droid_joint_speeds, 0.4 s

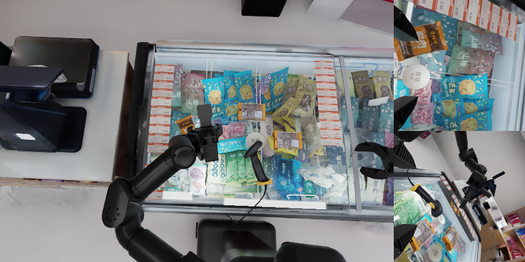R joints -19 -90 30 -98 -84 14 76, 386 -297 191, 8 98 -19, 88 -16 -45, 86. L joints -63 58 -59 -113 136 33 82, 507 234 78, 49 7 -87, 16 -99 1, 86. Camera 237 247 1078, 24 1 -97, 4 -100 0

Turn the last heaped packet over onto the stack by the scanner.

[0.00, 0.00, 0.00, 0.00, 0.00, 0.00, 0.00, 0.09, 0.00, 0.17, -0.15, 0.00, -0.02, -0.57, 0.10, 0.09]
